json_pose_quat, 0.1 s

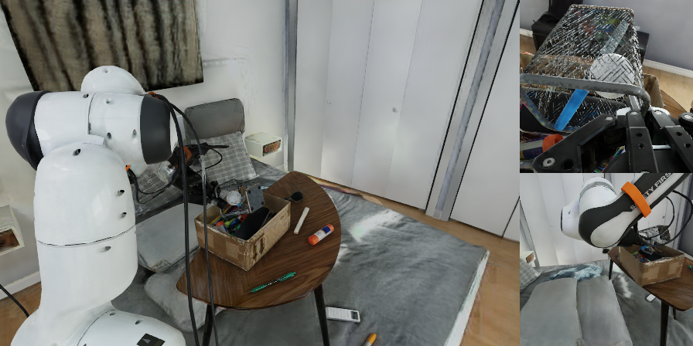R 419 144 156, 5 -94 -33, -98 -11 15, 5. Camera -52 -343 590, 72 53 -45, 57 -82 -5
{"arm": {"position": [0.419, 0.144, 0.156], "rotation": [0.429, 0.634, -0.512, 0.389], "gripper": 0.005}}

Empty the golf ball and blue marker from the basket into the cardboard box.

{"arm": {"position": [0.419, 0.154, 0.155], "rotation": [0.486, 0.595, -0.477, 0.427], "gripper": 0.000}}
